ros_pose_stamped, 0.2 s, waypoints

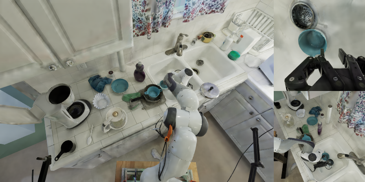R 766 -146 104, 24 21 -95, -95 -17 -27, 35. Camera 67 134 1205, 51 2 -86, 2 -100 -1
pose: {position: {x: 0.7660, y: -0.1457, z: 0.1036}, orientation: {x: -0.764, y: 0.625, z: -0.025, w: 0.157}}
gripper: {position: 0.0350}

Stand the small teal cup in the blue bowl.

pose: {position: {x: 0.7707, y: -0.1452, z: 0.1009}, orientation: {x: -0.766, y: 0.617, z: -0.011, w: 0.179}}
